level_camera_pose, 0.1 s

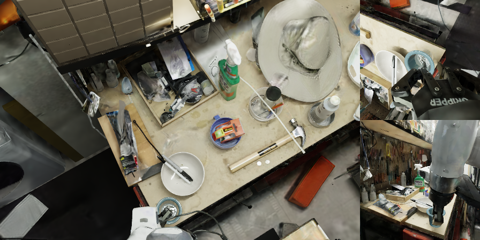R -58 1223 59, 16 92 35, -63 36 -68, 36. Camera 1273, 0 95 30, 100 0 0
R485806265516592535437536432036

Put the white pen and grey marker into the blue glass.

R485800263516593534437536431036
